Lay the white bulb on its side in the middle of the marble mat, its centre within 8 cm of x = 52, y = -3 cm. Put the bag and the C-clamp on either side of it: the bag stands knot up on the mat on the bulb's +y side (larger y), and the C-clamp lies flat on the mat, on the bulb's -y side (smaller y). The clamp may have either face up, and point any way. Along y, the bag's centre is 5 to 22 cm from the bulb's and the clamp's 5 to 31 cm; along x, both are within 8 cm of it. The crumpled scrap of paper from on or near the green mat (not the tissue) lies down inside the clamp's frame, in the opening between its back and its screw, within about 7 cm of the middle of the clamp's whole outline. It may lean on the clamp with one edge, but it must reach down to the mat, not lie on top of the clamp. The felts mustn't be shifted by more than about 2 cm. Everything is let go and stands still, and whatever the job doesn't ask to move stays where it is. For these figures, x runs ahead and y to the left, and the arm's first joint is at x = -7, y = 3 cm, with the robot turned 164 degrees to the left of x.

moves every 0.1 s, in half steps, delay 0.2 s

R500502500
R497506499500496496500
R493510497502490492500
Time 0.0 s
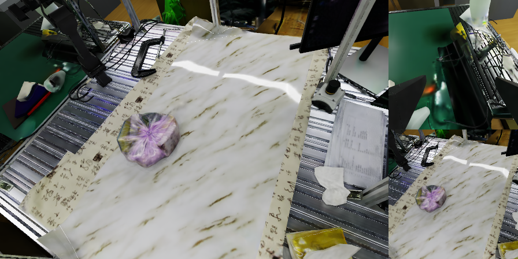C557 R289599506445566551567498574087

R491512496503484486500
R488518496504480483500
R486524492503476479500
R482528490506472475500
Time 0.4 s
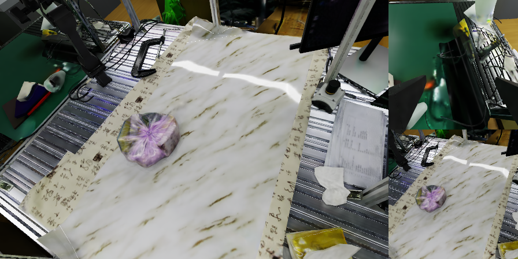C557 R288601506446568549562494578087

R481534488506466472500
R481538488503462472500
R481540486503460472500
R482542483505456471500
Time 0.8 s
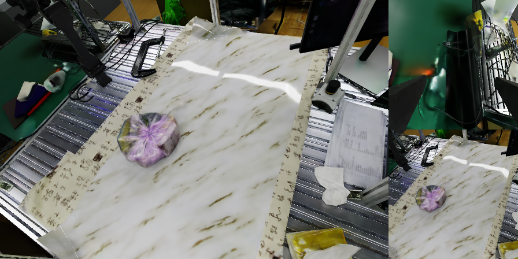C557 R284608504449577538540482590087

R482542483505452471500
R482544483502448470500
R482546479501446471500
R482546476500444474500
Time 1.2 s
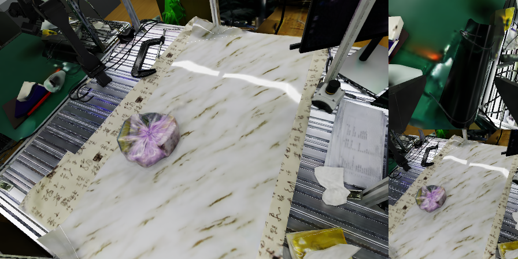C557 R281616501455585527511476596087

R486546474499442477500
R487544473498440478500
R487544473496440479500
R489542471494440483500
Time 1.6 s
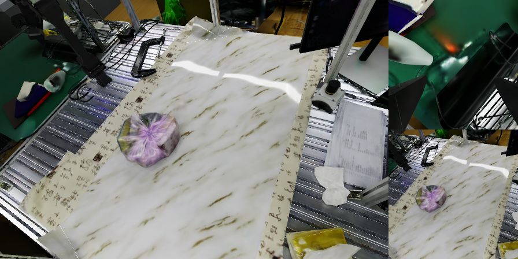C557 R278626495466594507464480591087

R491540470493442485500
R492538472492444488500
R493538471490444488500
R495534473487446491500
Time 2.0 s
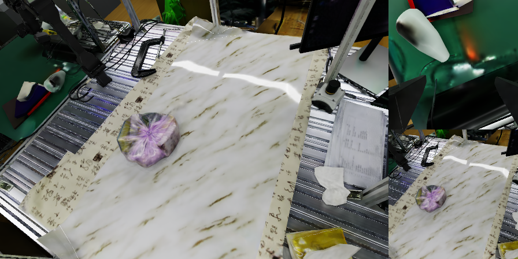C557 R276635490478597490428490569087

R495530473487450494500
R497530473488454496500
R498526475489456498500
R498522478487460499500
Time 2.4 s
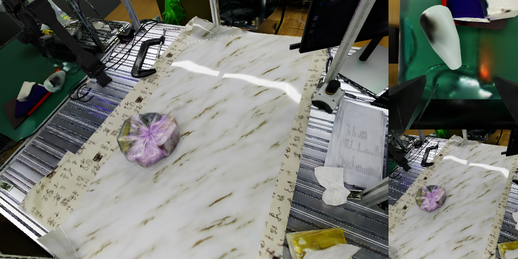C557 R275641485488596477410499543087

R497518481488464500500
R498516482490470499500
R500514486491476501500
R499510487491480501500
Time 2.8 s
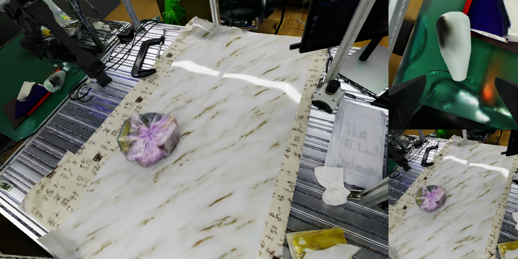C557 R275646480498594465401503514087

R499506491494486502500
R500504496497492499500
hold
hold
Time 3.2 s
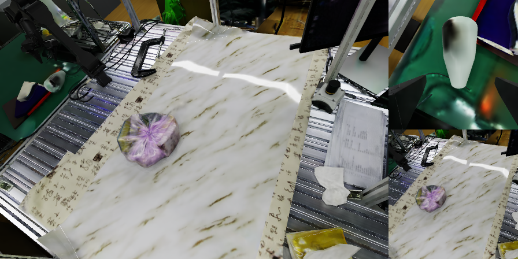C557 R275648478502592460400503501087

hold
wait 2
R500510496
R501522490
R502526485
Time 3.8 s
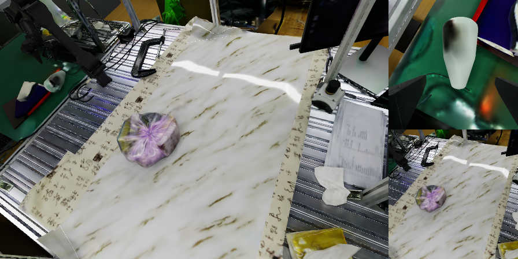C557 R275648478502592460400503501087

R499516491
R500516493
R501522490500498500500
R501528487
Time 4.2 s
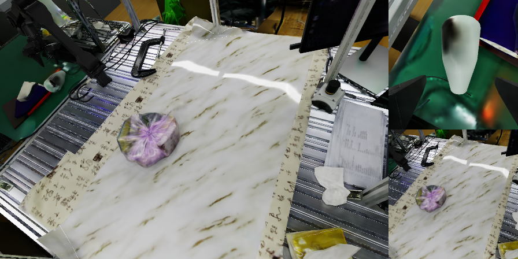C557 R275652476503592460400503500087

R501518490
R501518490
R501522490
R501526487
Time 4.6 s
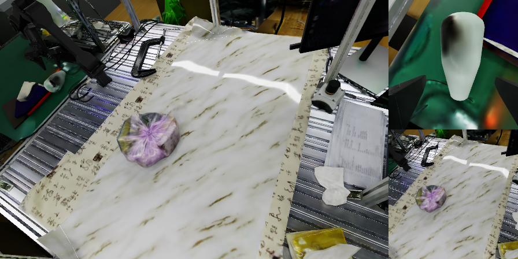C557 R275657474503592460400503500087

R500528488
R500528486
R501524490
R501522490
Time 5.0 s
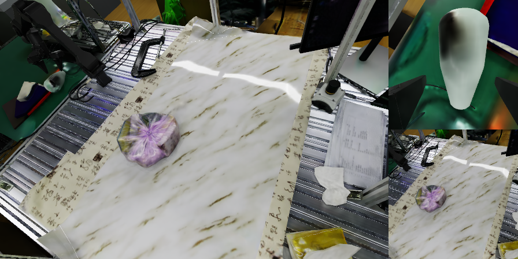C557 R275661472503592460400503500087

R500524488
R501528487
R499528487
R500524488
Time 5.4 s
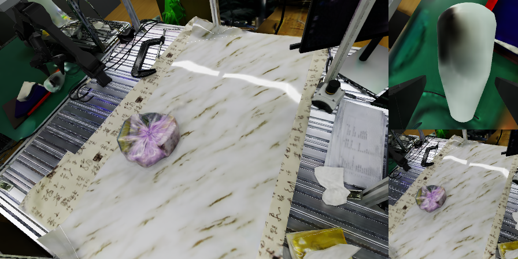C557 R276666470503592460400503500087

R501516490
R498512494
R501508497500500500492
R499502498501500502492
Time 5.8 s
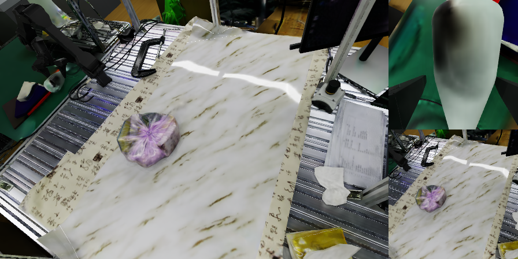C557 R276671468503592460400503500087

R502500499500500500485
R500500500500500500492
R502500499500500500485
R500500500500500500485
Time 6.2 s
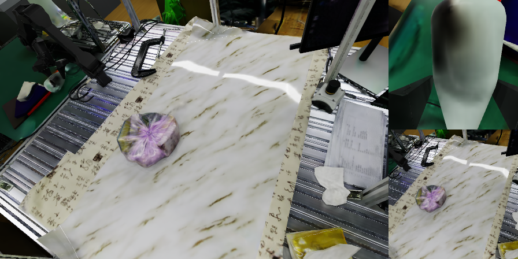C557 R276671467503592461400503500068

R500500500500500500485
R500500500500500500485
R500500500500500500492
R500500500500500500492
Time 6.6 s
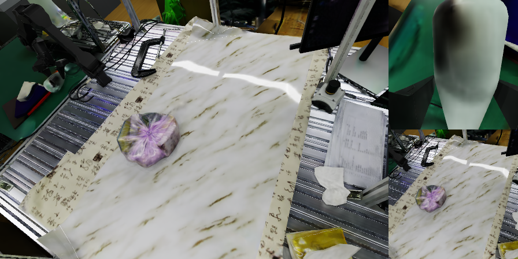C557 R276671467503592461400503500063

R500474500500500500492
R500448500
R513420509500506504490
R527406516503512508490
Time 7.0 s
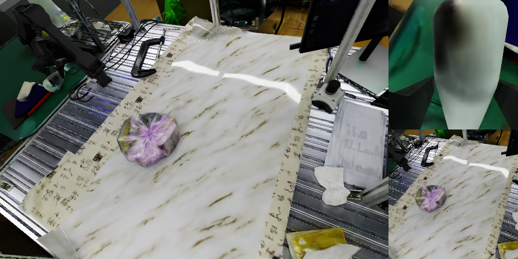C557 R276668467503592461400503500063

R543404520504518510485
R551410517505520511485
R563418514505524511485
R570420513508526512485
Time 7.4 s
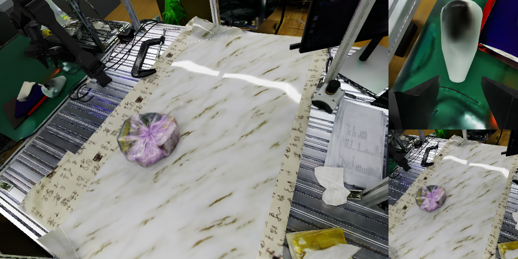C557 R281650471494593463400497509041

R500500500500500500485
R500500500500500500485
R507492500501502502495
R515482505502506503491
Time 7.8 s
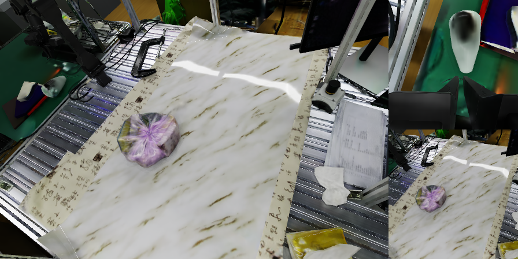C557 R289640472486593466402493519006

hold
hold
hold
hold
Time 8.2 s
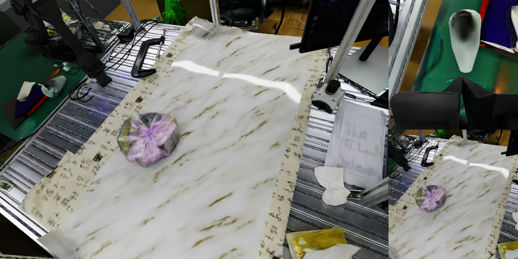C557 R289640473486593467402492519000

R491506494498498497540
R484512489497496495540
R484510489497496495540
R487510491498496497540
R485510491498496497537
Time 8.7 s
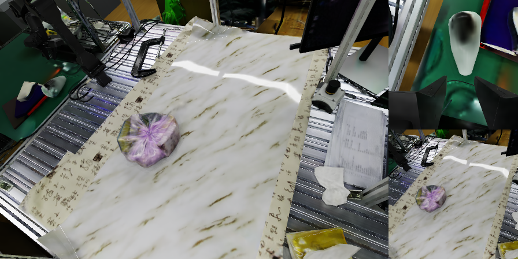C557 R288641471488593465402494517042

R485512491498496497522
R486510490498496497500
R487508491498496497500
R489508493
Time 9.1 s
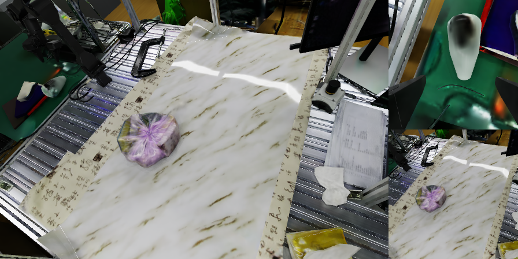C557 R285644469492593463401497515087

R491508494499498498500
R492508495499498498500
R494506494498496497500
R494506494
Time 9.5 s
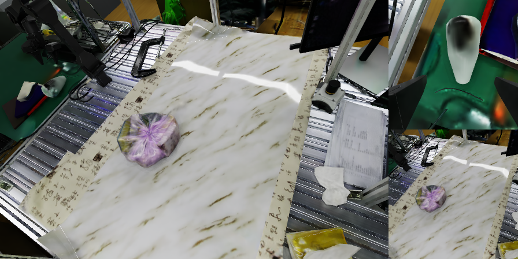C557 R283645468494592462401499513086

R491506494
R492506495
R495504496499498498500
R494504494
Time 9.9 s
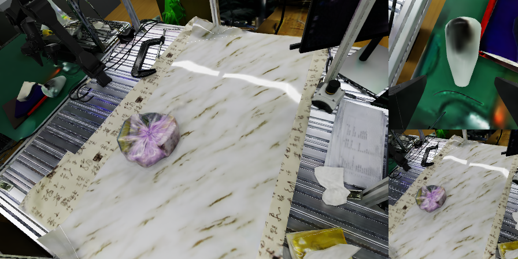C557 R282646467496592462401500511086

R492506495499498498500
R494506494
R495504496499498498500
R495506496
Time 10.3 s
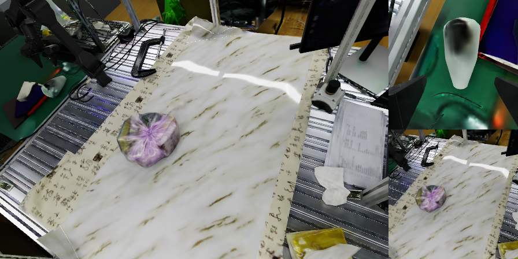C557 R281647466497592461401501510086

R494506494499498498500
R494504494
R496502498
hold
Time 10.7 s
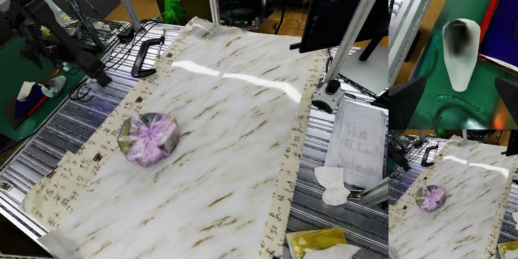C557 R280648465499592460400503509086

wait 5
R503512493502500506500
R505522490504500514500
R507528489507500519500
R503516493506500513500
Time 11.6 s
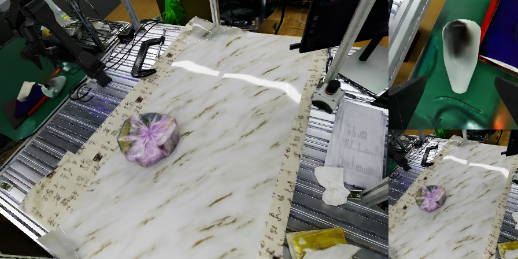C557 R280649464498592461400502509086

R505516492505500511500
R507520489504502514500
R509526487507502519500
R503516493503500512500
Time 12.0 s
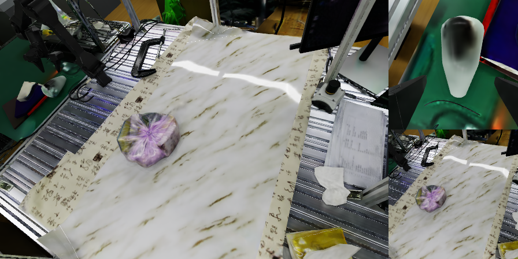C557 R281654462487593465401490509086

R500518493
R495520492
R495528489
R494528490
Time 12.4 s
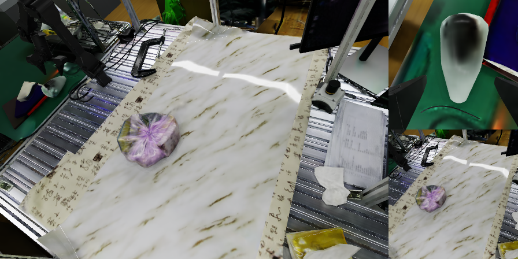C557 R282658460481592467402483509086

R495528489
R496522493
R496524493
R495526492
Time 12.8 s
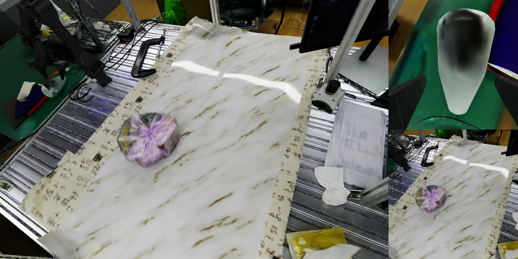C557 R280663458481592466402483509086

R494528490
R495528489
R497524492
R497516495
